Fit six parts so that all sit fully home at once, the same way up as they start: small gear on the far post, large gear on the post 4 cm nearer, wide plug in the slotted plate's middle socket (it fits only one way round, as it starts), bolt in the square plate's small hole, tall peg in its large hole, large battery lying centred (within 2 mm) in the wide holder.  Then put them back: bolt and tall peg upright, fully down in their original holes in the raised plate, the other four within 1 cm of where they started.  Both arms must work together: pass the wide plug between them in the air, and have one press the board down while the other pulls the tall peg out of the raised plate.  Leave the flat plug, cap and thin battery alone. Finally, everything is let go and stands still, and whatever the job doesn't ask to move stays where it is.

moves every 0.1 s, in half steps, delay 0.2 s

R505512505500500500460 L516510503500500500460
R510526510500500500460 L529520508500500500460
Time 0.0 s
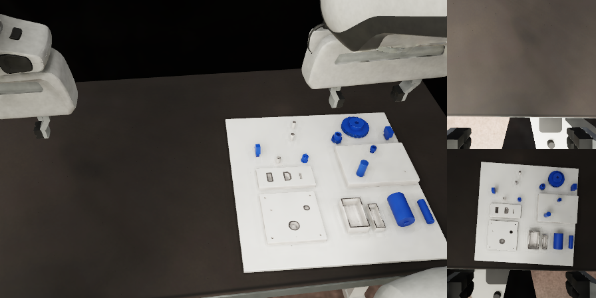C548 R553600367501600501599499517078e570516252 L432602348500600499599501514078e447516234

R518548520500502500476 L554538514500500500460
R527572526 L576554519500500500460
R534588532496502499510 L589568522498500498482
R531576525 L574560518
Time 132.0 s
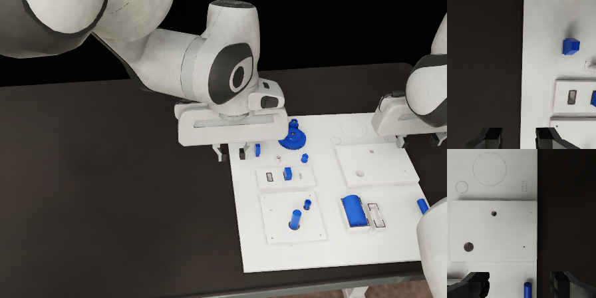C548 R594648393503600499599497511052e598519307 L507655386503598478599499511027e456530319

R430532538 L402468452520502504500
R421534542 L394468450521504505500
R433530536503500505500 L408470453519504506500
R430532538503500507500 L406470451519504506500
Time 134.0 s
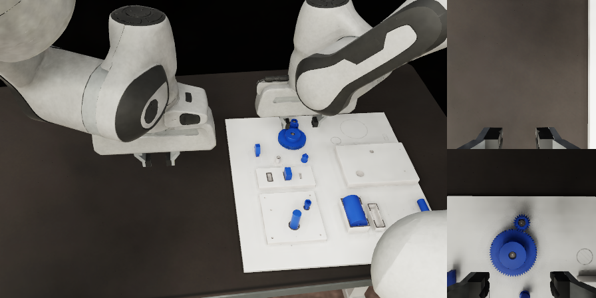C548 R544661415500600500599500511052e592535339 L475646375500600500600500509027e448514295

R492538510 L503504505
R494536507 L501504504
R499534506 L501504504
R499534504 L501504504
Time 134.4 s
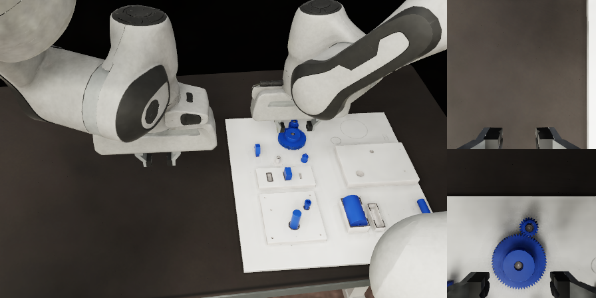C548 R542664416500600500599500510052e592539342 L475646374500600500600500509027e448514295

R500534502e494518519 L503504505
R500532502e494518517 L503504505
R497530503 L503504503
R497526503 L503504503
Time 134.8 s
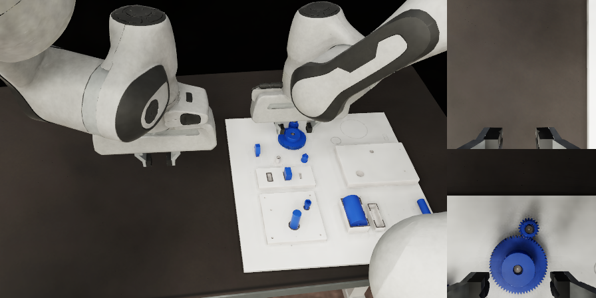C548 R542666417500600499599500510052e591539343 L475646374500600500600500509027e448514295

R497526503 L503504503
R497526503 L503504503
R497526503 L502504502
R495526503
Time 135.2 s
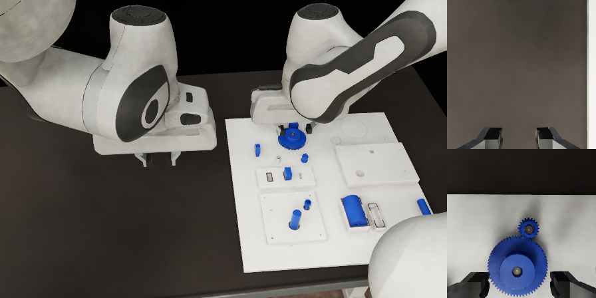C548 R542667417501600499599499511052e591540344 L475646375500600500600500509027e448514295

R495526503
R496524501
R498518502
R500510502
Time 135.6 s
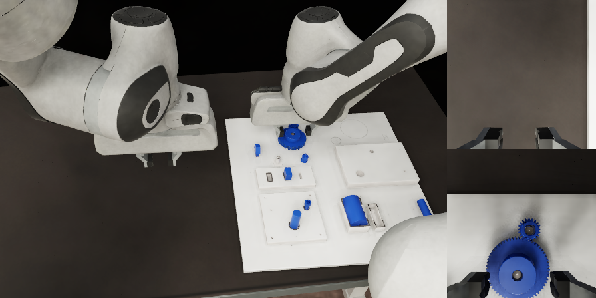C548 R542669417501600500599500510052e591541345 L475647375500600500600500509027e448515296

hold
R502496502
R502496500
R500496498
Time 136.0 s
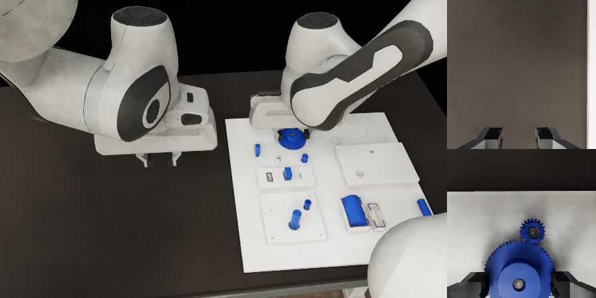C548 R542671417500600500600500510052e591543346 L475647375500600500600500509027e448515296

R500496498
R500496498
R500496498
R500496498
R500496498
R500496498
R500496498
R500496498
R500496498
R500496498
R500496498
R500498498
R501498496
R501500496
R501500496
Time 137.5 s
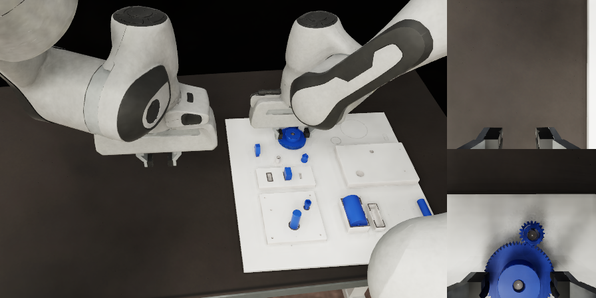C548 R542671417500600500599500510052e591542346 L475647375500600500600500509027e448515296

R501500496
R501500496
R501500496
R501500496
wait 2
R500500500500500500460
R500500500500500500460
R500500502500500500463
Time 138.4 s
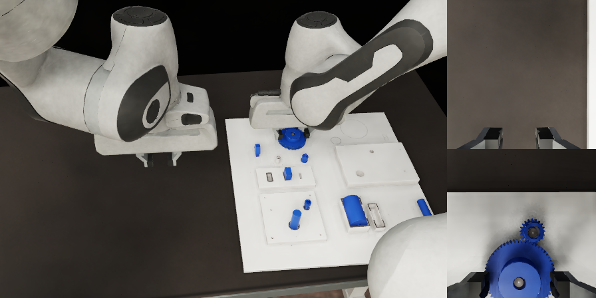C548 R542671417500600500599500510044e591542346 L475647375500600500600500509027e448515296

R500500502500500500468
R500500502500500500468
R500500502500500500468
R500498502
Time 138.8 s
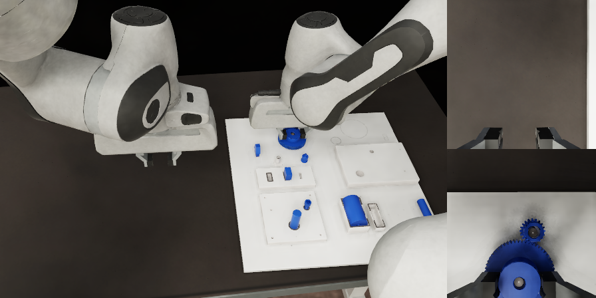C548 R541670417500600500599500510033e591542346 L475646375500600500600500509027e448515296

hold
R500496502
R500494502
R500492500
R500490500
R500486500
R500484498
R500482498
R500478498
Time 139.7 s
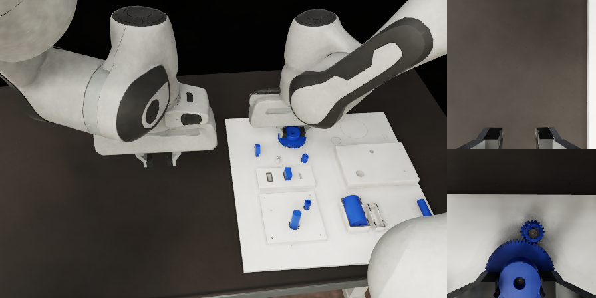C548 R541669417501600500599499511033e590541345 L475646375500600500600500509027e448515295

R500476498
R500472498
R506462499
R512454503
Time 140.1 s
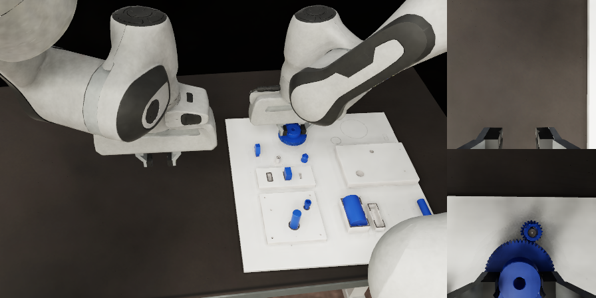C548 R541667417502600501599498511033e591540344 L475646375500600500600500509027e448515295

R539460509
R567470513
R573484512
R581494514495498505490
